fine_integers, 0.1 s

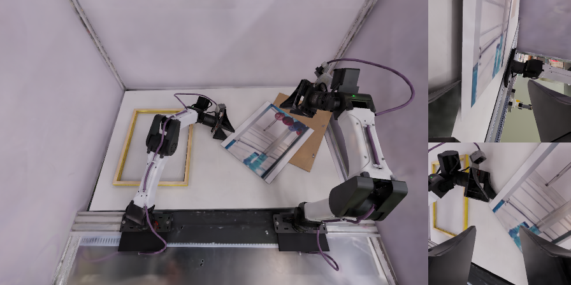R 369 -250 288, 66 47 -58, 7 -81 -58, 56. L 407 -40 49, -21 -93 -29, -6 -28 96, 85. Camera -120 10 856, 51 3 -86, 1 -100 -3
36895,-25045,28758,-23538,2094,-9185,5642,40721,-3983,4854,18561,-2022,-1529,8481

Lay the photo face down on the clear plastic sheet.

36873,-25042,28741,-23539,2094,-9184,5616,40619,-3588,5809,18564,-2025,-1343,8592
